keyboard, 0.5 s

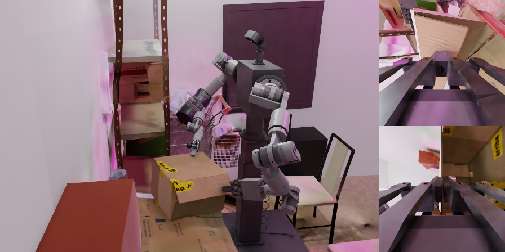R 19 774 1647, -15 5 -99, -13 99 7, 2. L 172 825 1391, -71 33 62, 20 94 -28, 0. Camera 1060, 0 34 94, 100 0 0

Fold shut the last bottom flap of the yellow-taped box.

R> x2 L> a13 f17 w18
